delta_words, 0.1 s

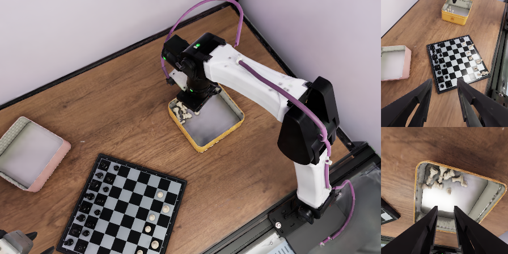R 27 656 313, -1 100 2, 64 -1 77, 28. L -295 547 -54, 38 75 55, 83 -1 -56, 43. Camera 750, 1 94 34, 100 -2 0

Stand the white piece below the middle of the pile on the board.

R right 5 down 19 away 5 tipnear 1 ccw 1 tipright 1 open 1 L right 0 tipaway 0 open 1
